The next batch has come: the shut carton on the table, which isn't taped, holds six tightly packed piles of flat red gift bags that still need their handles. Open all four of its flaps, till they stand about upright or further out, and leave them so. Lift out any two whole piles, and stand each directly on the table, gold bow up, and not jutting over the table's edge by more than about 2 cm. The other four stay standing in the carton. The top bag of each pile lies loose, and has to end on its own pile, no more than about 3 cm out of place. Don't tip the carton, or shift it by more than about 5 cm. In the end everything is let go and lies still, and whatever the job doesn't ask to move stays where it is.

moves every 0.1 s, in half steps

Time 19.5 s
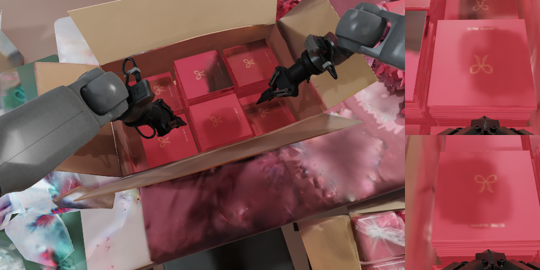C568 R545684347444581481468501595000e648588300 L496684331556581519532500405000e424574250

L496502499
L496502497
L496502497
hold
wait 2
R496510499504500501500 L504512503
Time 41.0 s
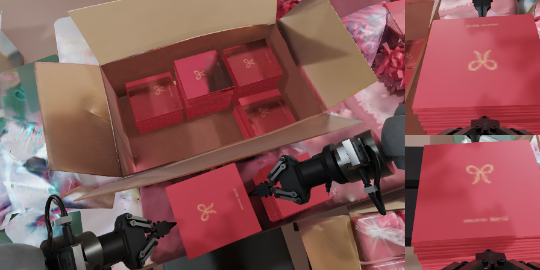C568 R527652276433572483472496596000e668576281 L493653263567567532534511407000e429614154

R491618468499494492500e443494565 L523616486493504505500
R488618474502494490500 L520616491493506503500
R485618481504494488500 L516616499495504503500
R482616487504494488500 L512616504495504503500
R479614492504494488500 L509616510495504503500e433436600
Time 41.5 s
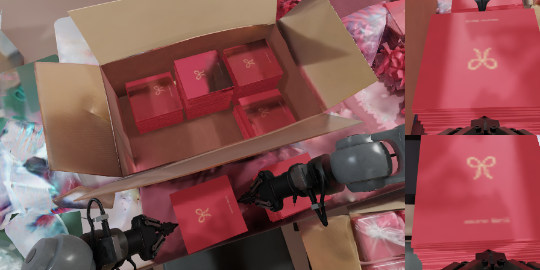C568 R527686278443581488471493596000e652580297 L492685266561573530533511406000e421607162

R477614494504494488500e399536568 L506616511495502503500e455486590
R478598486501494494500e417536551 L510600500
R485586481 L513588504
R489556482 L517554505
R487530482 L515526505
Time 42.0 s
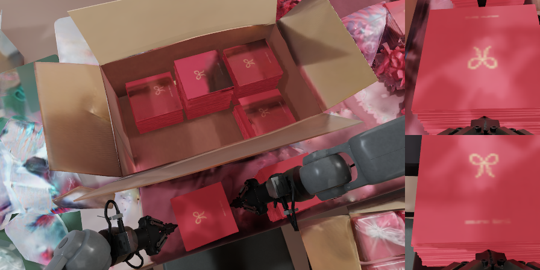C568 R526709279448585489469494595000e637589307 L491708266560575527532509406000e420615170

R484518487 L516516503
R486516488 L518518501
R499508492 L505508497
R513500496 L491500492
R524500500 L480502487
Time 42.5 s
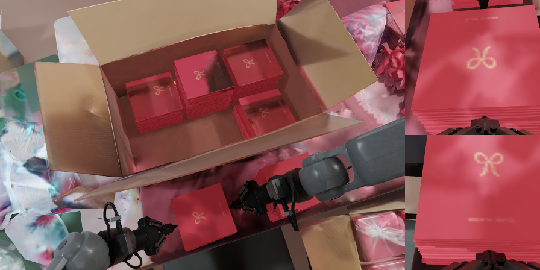C568 R527712278446583488468493594000e637591307 L490711266562573528532509406000e421616170

R533502508 L470506487
R523500510 L479506492
R509498506 L490504496
R500496502
hold
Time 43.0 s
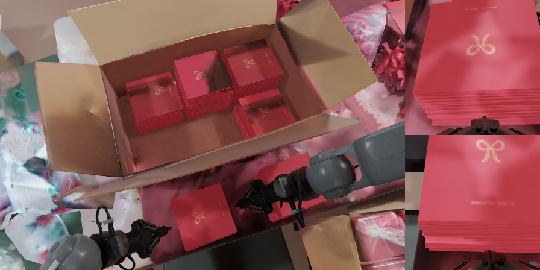C568 R530712279446583488468494595000e641589305 L487712265562574528532509406000e419612170

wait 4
R502486500500500498540 L498488498500500500540
R504470501500500498540 L497476495500500500540
R508436503500500502540 L495446491500502500540
R515412507500502502540 L490430486500502500540
R509440510502502502540 L497452491502504502540
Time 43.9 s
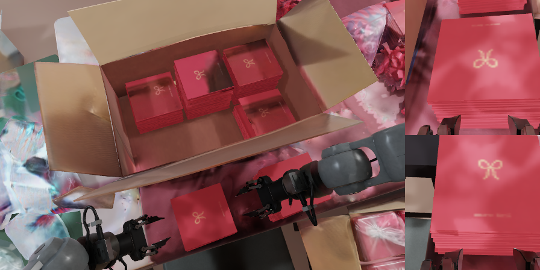C568 R532701278447584487468495595052e646582302 L484702264561573529534510406051e414595175

R516436511499502506536 L507454483500506500538e520510451
R517458505497500504521 L500460486498500498523e536546419
R522440516499502506509 L485438491502496498510
R537422510495500505500 L484422487503500496500
R539406521496502510500 L484414489
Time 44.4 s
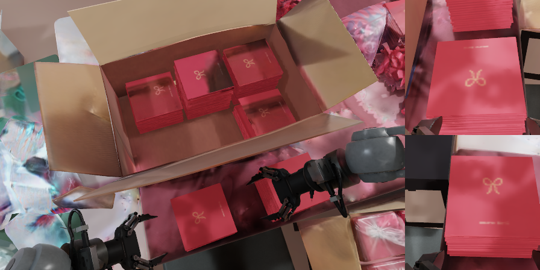C568 R539684279444581482467498594088e660575289 L482687259563572527531508405089e423602157

R529430523499504508500 L489438492
R517454519501504506500 L495460495502500498500
R509478510 L499482496
R503492507 L500496500
hold
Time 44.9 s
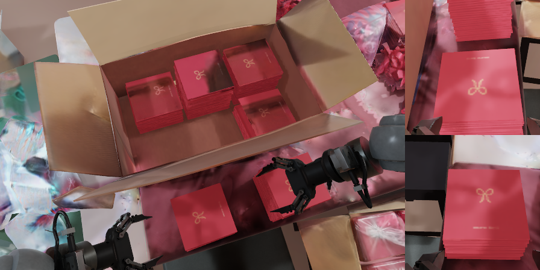C568 R542675281440578483468497595088e669574279 L481680258564572528532509406089e427604152

hold
hold
hold
hold
hold
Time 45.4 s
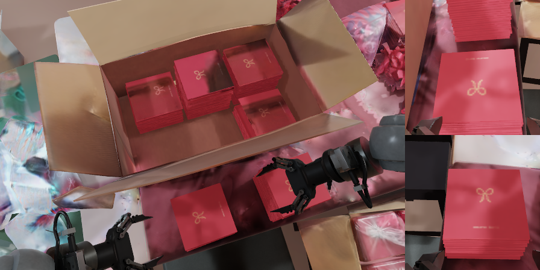C568 R542676281440578483468497595088e669574279 L481680258564572528531509405089e427604152

hold
hold
hold
hold
hold
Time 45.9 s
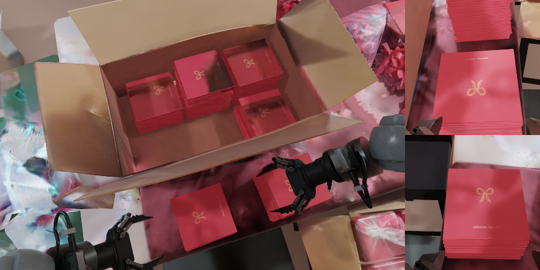C568 R542676281440578483468497595088e669574279 L481680258564572528531509405089e427604152

hold
hold
hold
hold
hold
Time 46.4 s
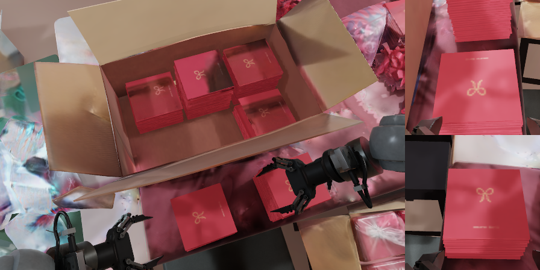C568 R542676281440578483468497595088e669574279 L481680258564572528531509405089e427604152

done
